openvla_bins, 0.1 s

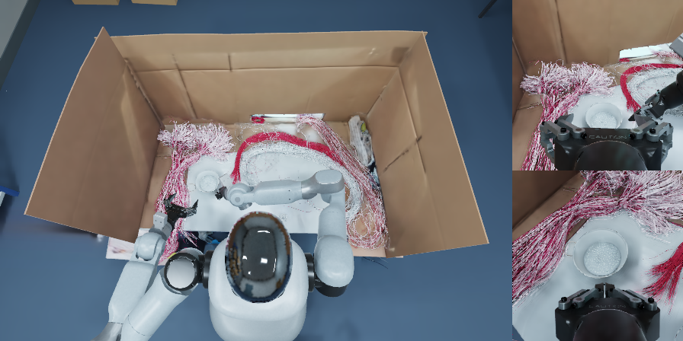R -189 99 1367, -41 0 91, 80 -49 36, 4. L -302 113 1206, 25 -53 81, 95 29 -11, 101. Camera 1393, 0 -36 -93

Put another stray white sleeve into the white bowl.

114 119 137 135 122 127 3 128 128 128 128 128 128 255
